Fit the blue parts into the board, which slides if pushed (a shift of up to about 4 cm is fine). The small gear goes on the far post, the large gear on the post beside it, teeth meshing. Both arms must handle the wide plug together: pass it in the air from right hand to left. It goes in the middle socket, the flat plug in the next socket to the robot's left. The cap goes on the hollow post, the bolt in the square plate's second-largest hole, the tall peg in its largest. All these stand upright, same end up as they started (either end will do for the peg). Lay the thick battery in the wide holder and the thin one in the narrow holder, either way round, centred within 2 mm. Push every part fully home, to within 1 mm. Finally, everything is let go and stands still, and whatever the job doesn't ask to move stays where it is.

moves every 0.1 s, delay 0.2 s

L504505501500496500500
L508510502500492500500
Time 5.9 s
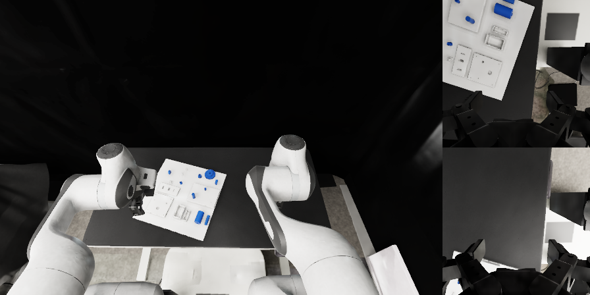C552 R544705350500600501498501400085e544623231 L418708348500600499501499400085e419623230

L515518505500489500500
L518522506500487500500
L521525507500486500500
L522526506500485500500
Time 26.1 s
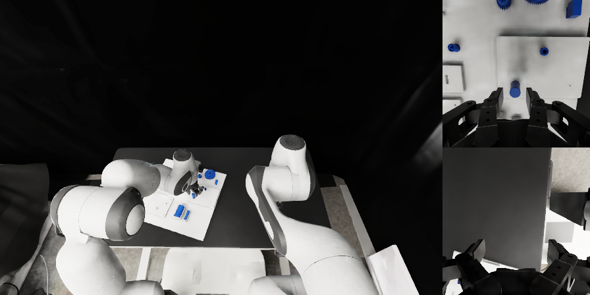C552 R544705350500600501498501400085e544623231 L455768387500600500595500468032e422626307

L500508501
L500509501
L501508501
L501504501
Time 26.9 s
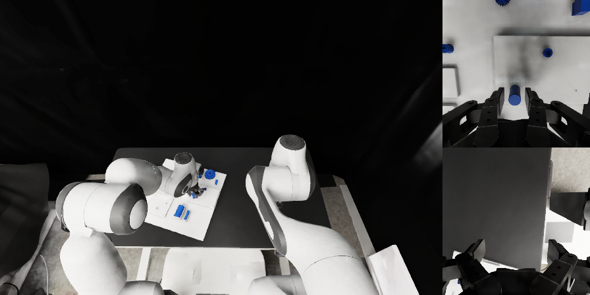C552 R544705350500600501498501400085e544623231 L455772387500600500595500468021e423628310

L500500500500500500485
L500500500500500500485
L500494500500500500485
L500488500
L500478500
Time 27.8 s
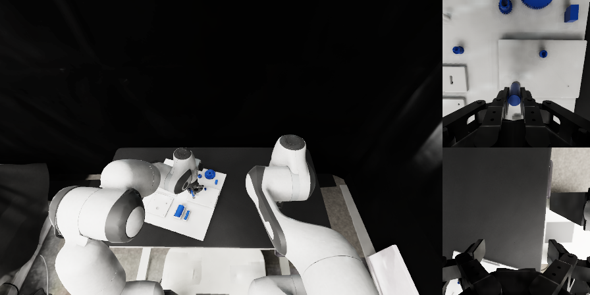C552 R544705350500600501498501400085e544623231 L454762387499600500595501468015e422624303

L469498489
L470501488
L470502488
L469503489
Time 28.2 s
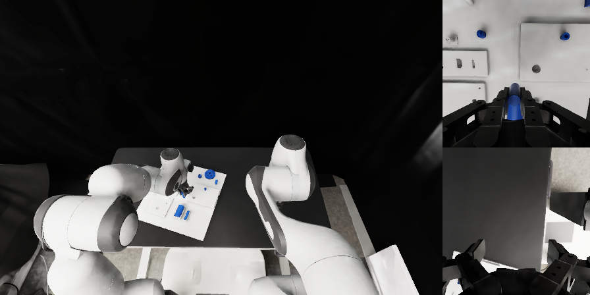C552 R544705350500600501498501400085e544623231 L441761383499600500595501469015e420621297

L470504489
L470505489
L469505489
L471505490
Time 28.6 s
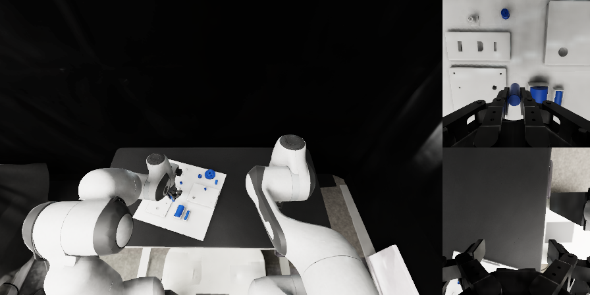C552 R544705350500600501498501400085e544623231 L427762379499600500595500469015e418620295

L475505492
L483504494
L487504495
L489505495
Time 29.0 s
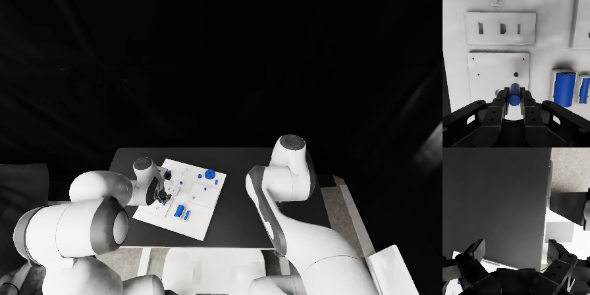C552 R544705350500600501498501400085e544623231 L416765376499600500595500469015e416620294

L489505496
L491504497
L494503498
L495503498
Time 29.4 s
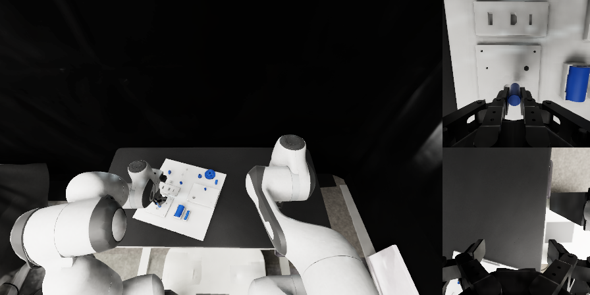C552 R544705350500600501498501400085e544623231 L412766374500600500595500469015e415620294

L495505498
L494506498
L495505498
L497502499
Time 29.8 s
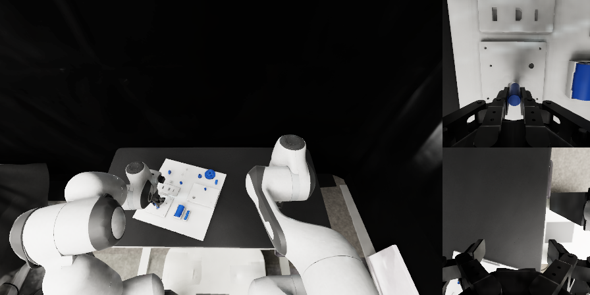C552 R544705350500600501498501400085e544623231 L410768373500600500595500469015e414620295

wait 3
L500501500
L500502500502500500490
L500504500
L500505500
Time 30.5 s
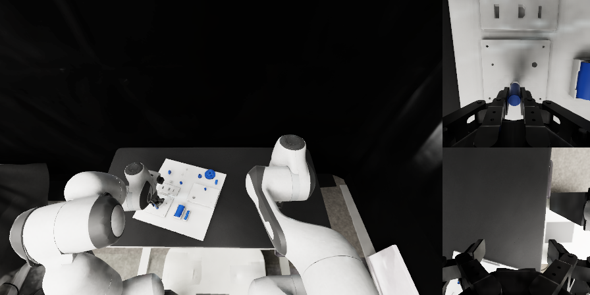C552 R544705350500600501498501400085e544623231 L409768374500600501595500468015e413621296

L499504501
L499503502
L499504500
L500504500
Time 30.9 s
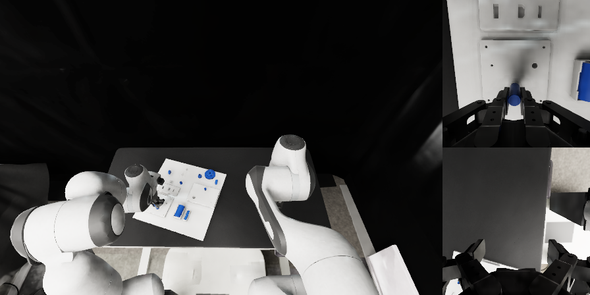C552 R544705350500600501498501400085e544623231 L409770373500600502595501468015e413621297

L500504501
L500504501
L500504501
L500504501
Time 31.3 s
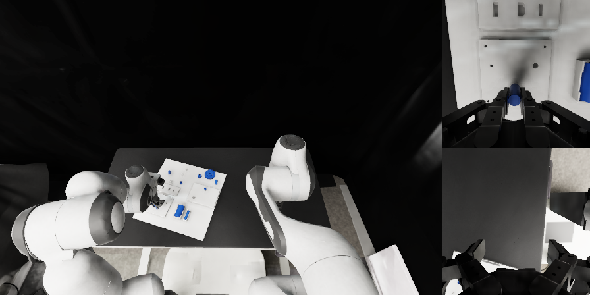C552 R544705350500600501498501400085e544623231 L409771373500600502595501468015e413622298

L500504501
L500506501
L500506501
L500500500
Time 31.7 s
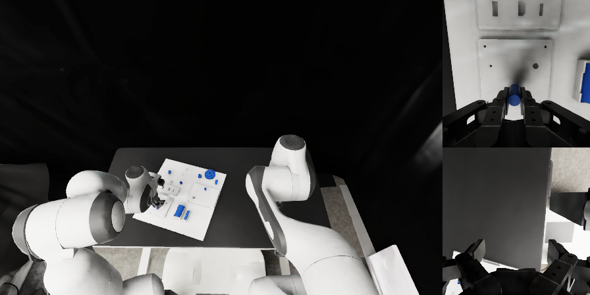C552 R544705350500600501498501400085e544623231 L409772373500600502595501468015e412622298

hold
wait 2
L500500500500500500514
L500500500500500500514
L500494500500500500514
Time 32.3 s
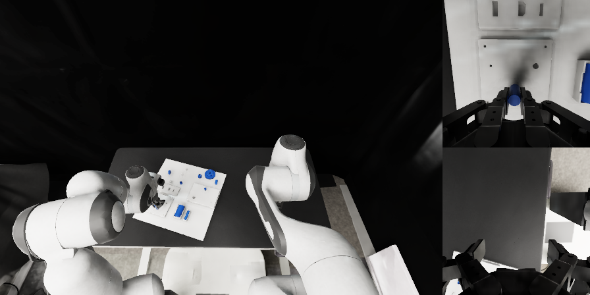C552 R544705350500600501498501400085e544623231 L409772373500600502595501468015e413622298

L500489500500500500508
L503479500
L505475500
L516478505
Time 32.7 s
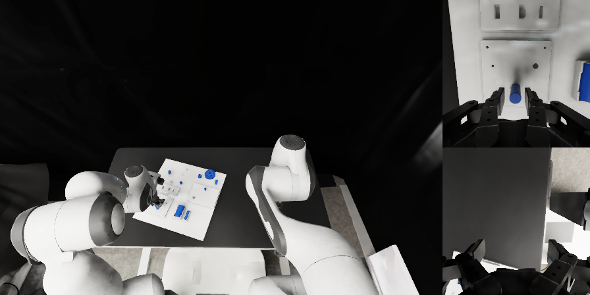C552 R544705350500600501498501400085e544623231 L409767374500600502595501468029e414621295

L525485509
L533493513
L532496514
L530499514
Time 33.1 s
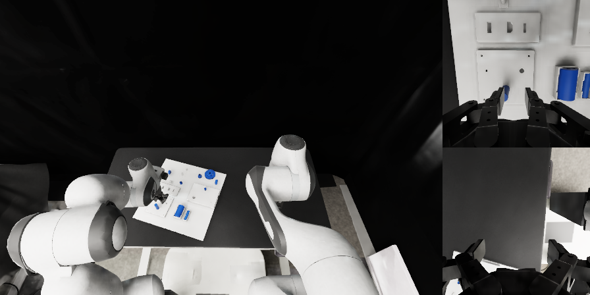C552 R544705350500600501498501400085e544623231 L419760377500600502595501468029e417619291

L531500514
L531501513
L530502513499500501500
L530503514
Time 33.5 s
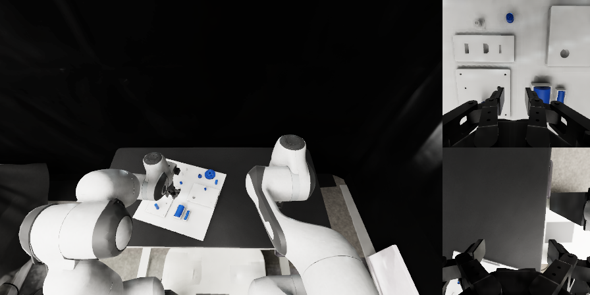C552 R544705350500600501498501400085e544623231 L432760382500600502595501468029e419620295

L530503515
L530504514
L530505513499500500500
L530505514
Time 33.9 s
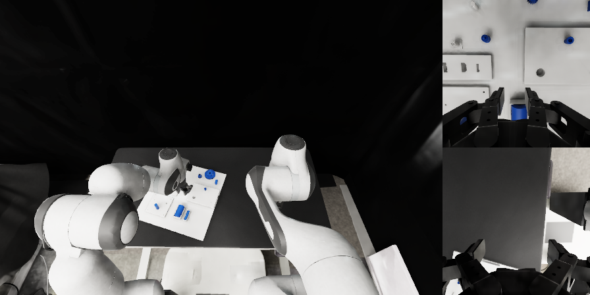C552 R544705350500600501498501400085e544623231 L446761387500600501595501468029e421623301

L530505515
L528506514
L524506511
L517505509
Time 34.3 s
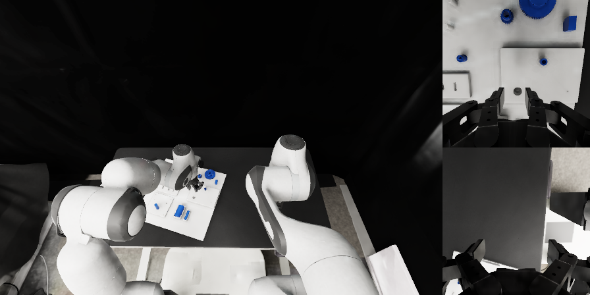C552 R544705350500600501498501400085e544623231 L459763392500600501595500468029e424627307

L512504508
L511504507
L510504505
L508503504
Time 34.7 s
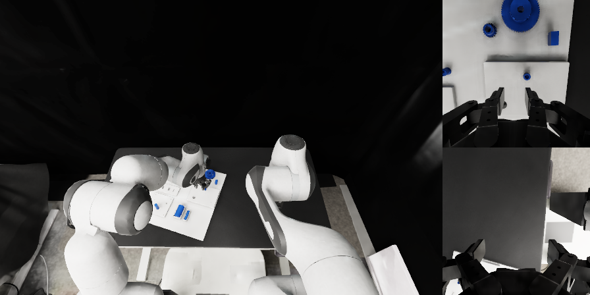C552 R544705350500600501498501400085e544623231 L466765395500600501595500468029e426629311

L506502504
L505503504
L505505504
L504505503
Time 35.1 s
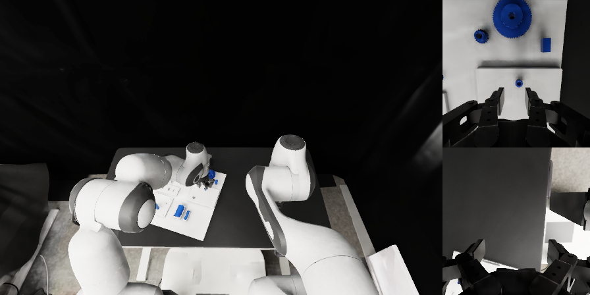C552 R544705350500600501498501400085e544623231 L469766396500600501595500468029e427631313

L504504503
L502502502
L500501502
L499500502
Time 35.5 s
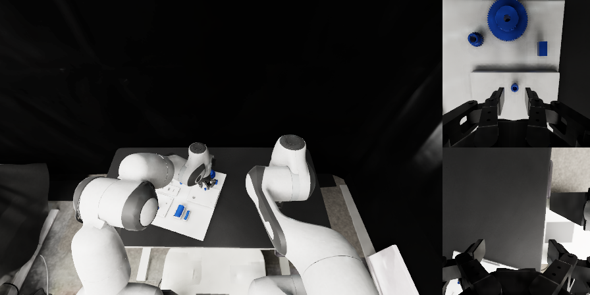C552 R544705350500600501498501400085e544623231 L471768397500600500595500468029e428632315

hold
hold
hold
hold
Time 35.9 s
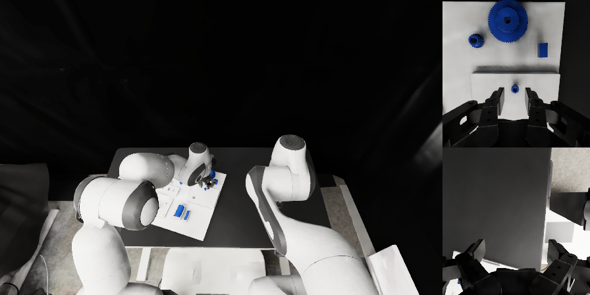C552 R544705350500600501498501400085e544623231 L471768397500600501595500468029e428633315

L500503500499500500500
L500507500
L501509500
L500508501
L500507501
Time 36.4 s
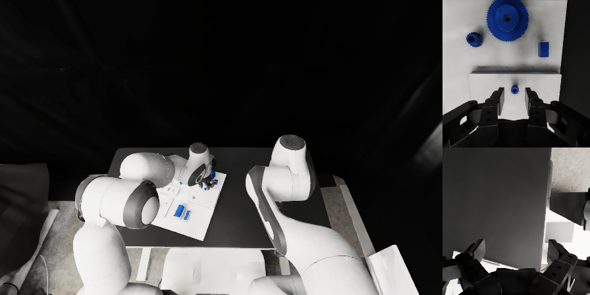C552 R544705350500600501498501400085e544623231 L470770397500600499595500468029e428634317

L500504501
L501505500
L500505500
L500505500
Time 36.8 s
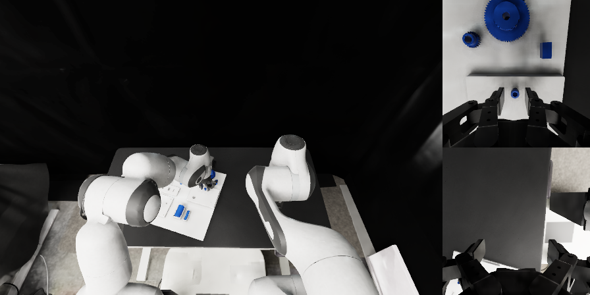C552 R544705350500600501498501400085e544623231 L470773397500600500595500468029e429635318

L500502501500500500471
L500500501500500500471
L500499500500500500473
L500500499500500500482
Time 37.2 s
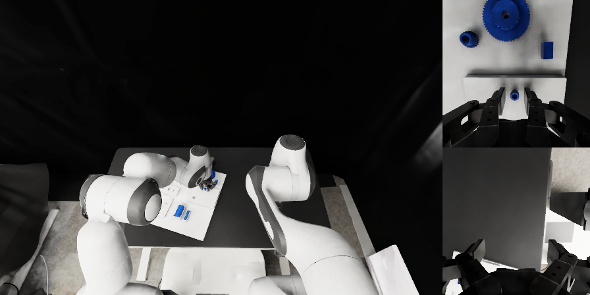C552 R544705350500600501498501400085e544623231 L471774397500600500595500468018e429636319

L500500499500500500489
L500500499500500500489
L500494499500500500489
L500488499
L500478500
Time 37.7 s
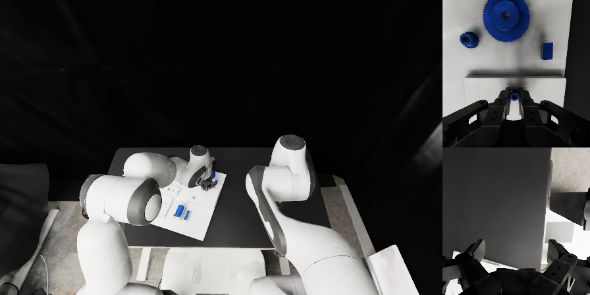C552 R544705350500600501498501400085e544623231 L470774397500600500595500468011e429635318

L500473499
L489478495
L478485490
L470495488
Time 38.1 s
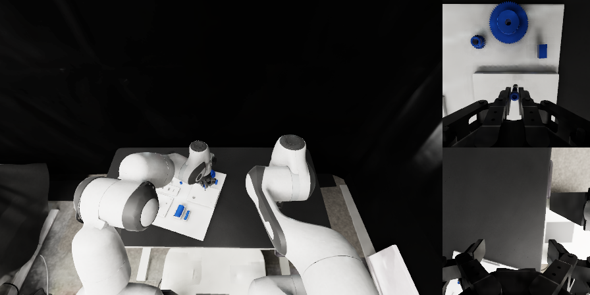C552 R544705350500600501498501400085e544623231 L469764397499600500595501468011e428631313

L471497489
L473500488
L471501488
L470502488
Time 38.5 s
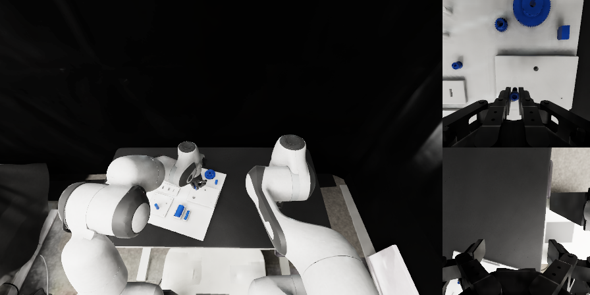C552 R544705350500600501498501400085e544623231 L456763393499600499595500468011e424627307

L471502489
L472502489
L471503489
L471504489
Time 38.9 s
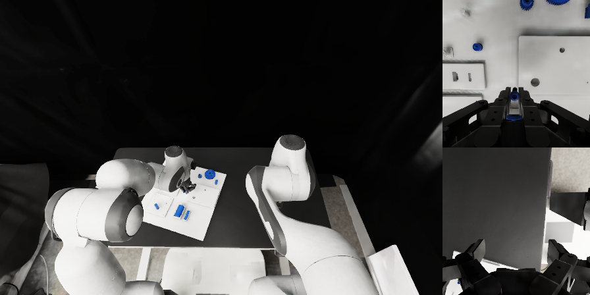C552 R544705350500600501498501400085e544623231 L444764388499600499595500468011e421624304

L471505489
L473505490
L477505491
L483504494
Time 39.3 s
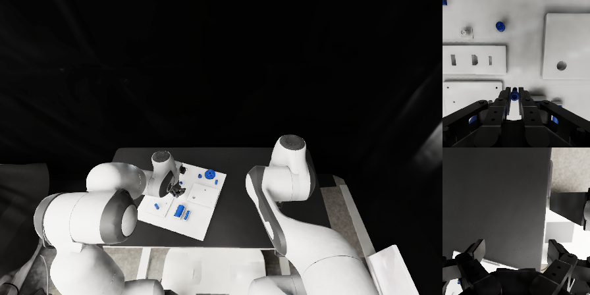C552 R544705350500600501498501400085e544623231 L431766384499600499595500468011e418623301

L488503495
L489502496
L490503496
L491502497
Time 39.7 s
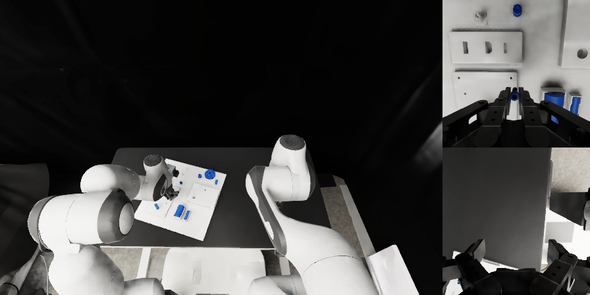C552 R544705350500600501498501400085e544623231 L424768381500600499595500468011e417623301

L494502498
L495503499
L495504498
L495505498
